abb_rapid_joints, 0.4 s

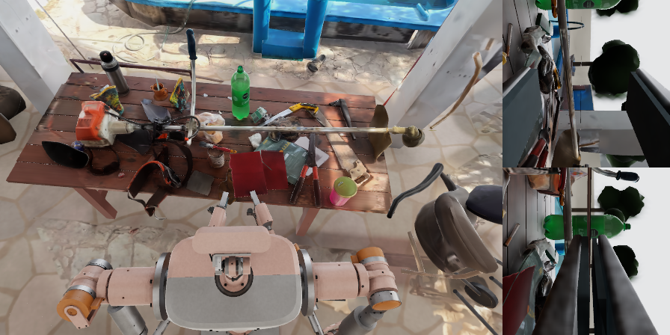R joints 76 -97 -111 -102 -33 0 -68, 415 -71 154, 95 32 3, -2 -2 100, 1. L joints -52 -108 138 -115 -66 -17 17, 402 48 157, 97 -26 3, -4 -1 100, 42. Camera -133 -19 1316, 51 -4 -86, -3 -100 2
T_ROB_R: MoveAbsJ [76.5,-97.2,-110.7,-101.8,-32.8,-0.4,-67.9], vmax, fine, tool0;
T_ROB_R: g_MoveTo 1.5;
T_ROB_L: MoveAbsJ [-51.8,-107.6,138.5,-115.3,-65.5,-16.9,16.5], vmax, fine, tool0;
T_ROB_L: g_MoveTo 42.0;

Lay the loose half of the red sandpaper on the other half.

T_ROB_R: MoveAbsJ [76.1,-95.3,-106.1,-101.7,-31.9,-1.0,-66.6], vmax, fine, tool0;
T_ROB_R: g_MoveTo 0.0;
T_ROB_L: g_MoveTo 42.4;
